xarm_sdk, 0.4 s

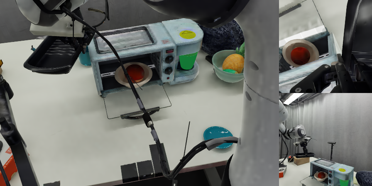R 589 294 278, 21 -6 -98, 31 95 1, 17. Camera -109 197 722, 72 -9 -69, -15 -99 -4
arm.set_servo_cartesian([589.3, 293.6, 278.1, 179.5, 12.4, 161.9])
arm.set_gripper_position(167)

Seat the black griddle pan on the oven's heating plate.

arm.set_servo_cartesian([637.1, 222.0, 270.1, 179.5, 12.2, 128.1])
arm.set_gripper_position(0)
